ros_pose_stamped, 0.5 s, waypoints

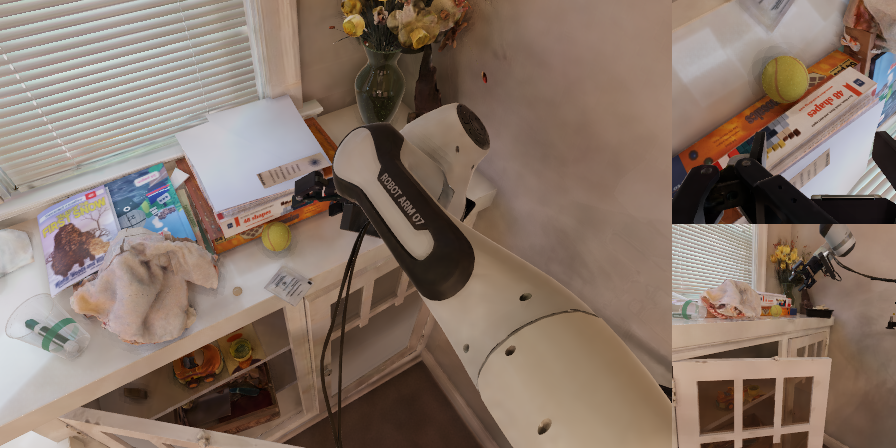R 707 -327 554, 61 28 -74, 38 72 58, 79. Camera 307 4 1153, 45 -43 -78, -69 -72 1
pose: {position: {x: 0.7067, y: -0.3266, z: 0.5540}, orientation: {x: 0.287, y: 0.889, z: 0.242, w: 0.263}}
gripper: {position: 0.0790}

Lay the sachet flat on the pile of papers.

pose: {position: {x: 0.6642, y: -0.2766, z: 0.5237}, orientation: {x: 0.040, y: 0.957, z: 0.108, w: 0.267}}
gripper: {position: 0.0794}
